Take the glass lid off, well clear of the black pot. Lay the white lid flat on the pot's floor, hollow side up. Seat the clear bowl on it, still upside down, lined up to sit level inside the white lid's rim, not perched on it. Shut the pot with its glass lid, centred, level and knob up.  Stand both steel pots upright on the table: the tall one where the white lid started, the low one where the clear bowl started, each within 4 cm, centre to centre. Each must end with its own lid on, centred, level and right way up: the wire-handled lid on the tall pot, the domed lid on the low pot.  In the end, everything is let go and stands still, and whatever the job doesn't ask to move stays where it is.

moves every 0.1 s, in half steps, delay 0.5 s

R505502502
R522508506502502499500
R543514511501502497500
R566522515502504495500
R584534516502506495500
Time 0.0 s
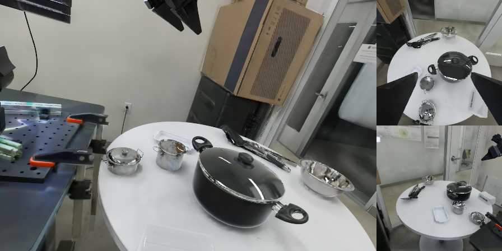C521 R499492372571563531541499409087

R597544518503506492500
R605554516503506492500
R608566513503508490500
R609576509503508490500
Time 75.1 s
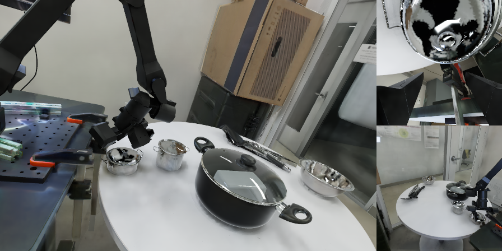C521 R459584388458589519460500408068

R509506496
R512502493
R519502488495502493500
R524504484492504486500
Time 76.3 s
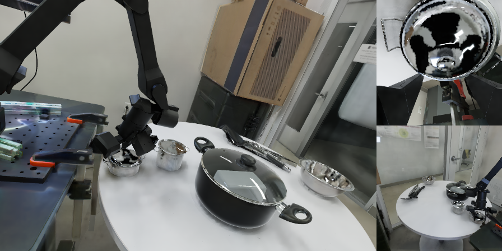C521 R465588385467593516458500409068

R519504484490504487500
R514504486492504490500
R514504486492504490500
R518504480492506486500
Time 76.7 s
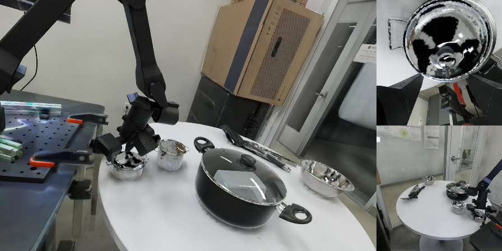C521 R469589382476596513455501411068

R512506482494506490500
R513506484492504490500
R517506483490504487500
R513504484492504490500
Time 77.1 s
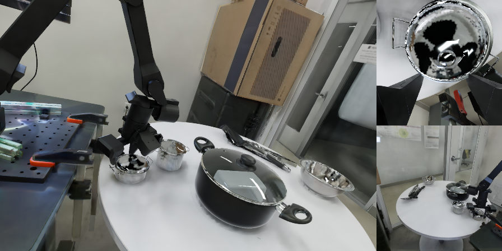C521 R472589380484598509453500412068

R510506481492506490500
R516506481490506487500
R510504483492504490500
R512504482492504490500
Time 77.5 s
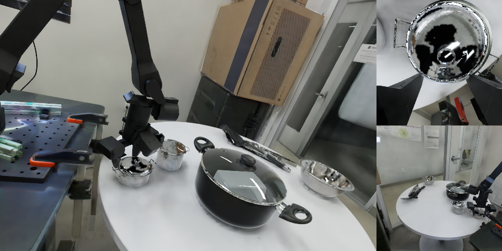C521 R476589377493600505450501413068

R515506479489506489500
R510506483491504493500
R510508481490504491500
R516504481490506487500
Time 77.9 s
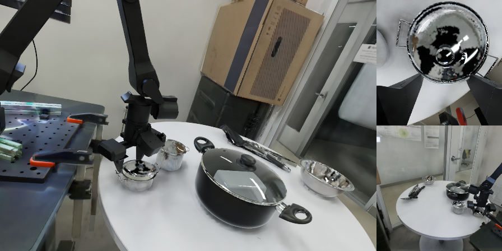C521 R480590374502600500448501415068

R512502487494504490500
R513504484492504490500
R516504481491504488500
R514502486494504490500
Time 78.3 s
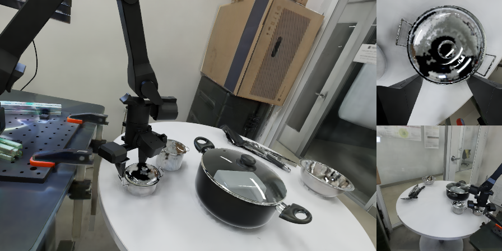C521 R482591371508599493445499416068

R514502486492504490500
R516504481489506489500
R511502485492504490500
R511502485492504490500
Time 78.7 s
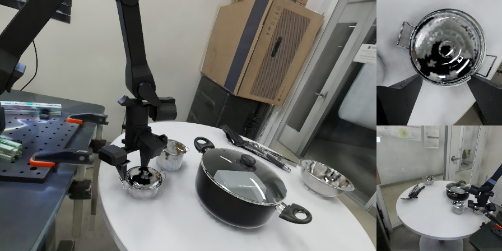C521 R485591368516598488443499418068

R516504481490504487500
R514502486494504490500
R513502484495504493500
R513502480494506496500
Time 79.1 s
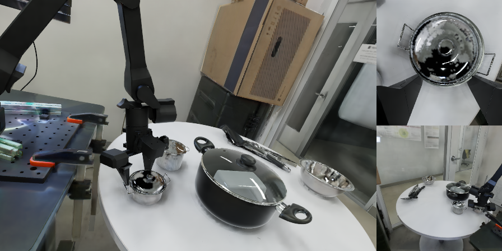C521 R489591364523595481440499420068

R518502476493506494500
R521500477495506493500
R511502485497504497500
R512500487499504498500
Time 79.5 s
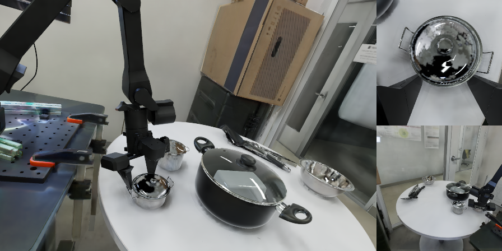C521 R491592361529592476438499421068

R514500481500504500500
R516500476500506500500
R516502476500506500500
R510500487
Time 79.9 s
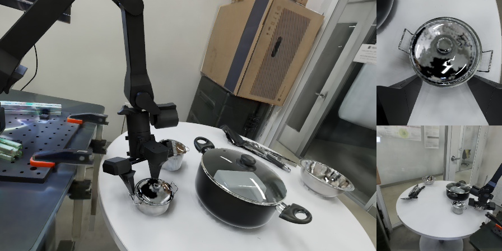C521 R495592357532590471435499424068

R510500487500504500500
R514500481
R516502474499506503500
R516502474499506503500
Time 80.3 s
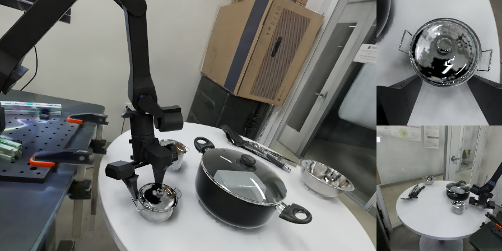C521 R498592353531590470432499427068

R511500485
R509500486500504500500
R512502480
R514502475500506500500
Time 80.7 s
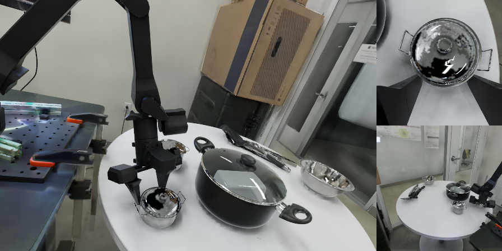C521 R500592350530590469430499429068

R516500474
R511500485500504500500
R509500484500504500500
R510502481500504500500
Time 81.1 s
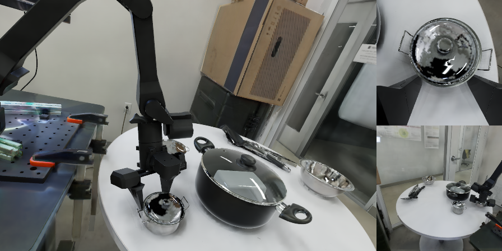C521 R503592346529590468427499431068

R516500474500506500500
R514500475500506500500
R509500484
R506502483501502502500
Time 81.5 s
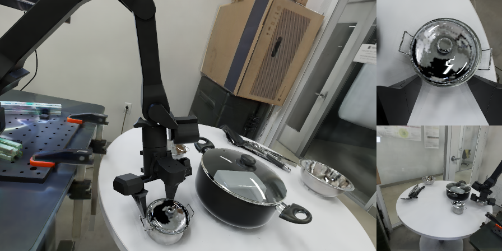C521 R506592342528590467425499434068

R509502479501504502500
R513502473500506500500
R514500475500506500500
R507502484
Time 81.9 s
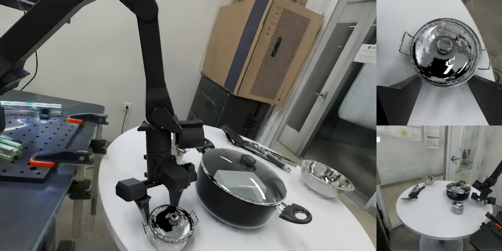C521 R508592337527590466422499437068

R507500484500502500500
R509500479500504500500
R510502477
R510500481500504500500
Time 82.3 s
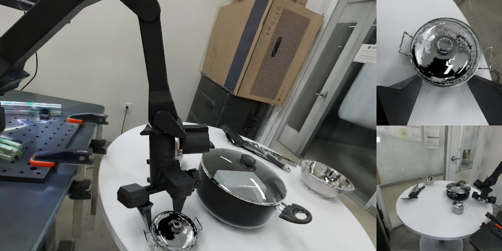C521 R510592333526590465420499439068

R506502483
R506500487500502500500
R502500495
hold
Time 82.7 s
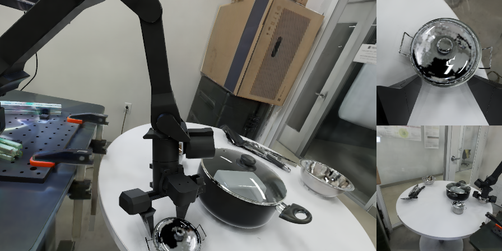C521 R512592329525590464419499442068

R496498506
R493498509
R492498512
R494498511
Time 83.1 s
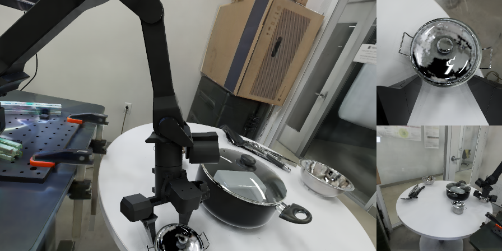C521 R514592326524590464418499443068

R493496509
R492498507
R495488504
R496478501
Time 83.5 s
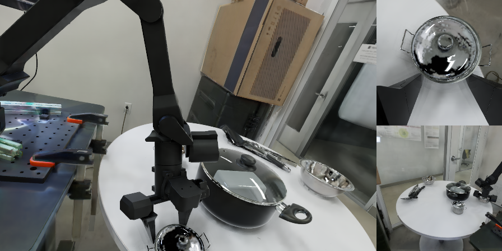C521 R513591327524590464418499443068

R498472501
R498484501
R498496501
hold
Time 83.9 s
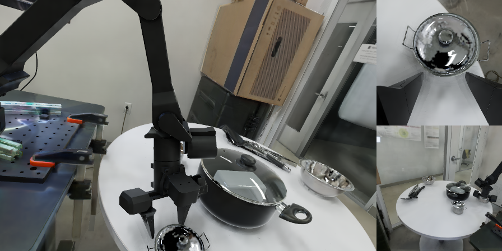C521 R512590328524590464418499443068

hold
R498488501500500500508
R500476500500500500508
R500470500
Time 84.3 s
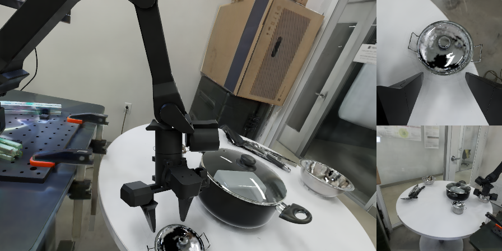C521 R512586329524590464418499443068

R500470500
R498480501
R500492500
hold
hold
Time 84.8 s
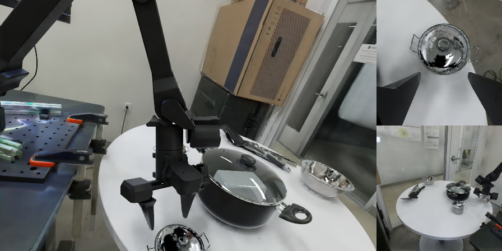C521 R512584329524590464418499443077

hold
hold
R501498504501494504500
R504498509500488506500
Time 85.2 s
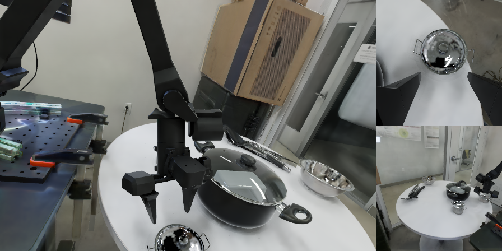C521 R512580329524590464418499443076

R506496515498482507500
R506494521497474510500
R508492527498468512500
R510490530497464514500
R510490535498460516500
R508488538497454519500
R508486542497450519500
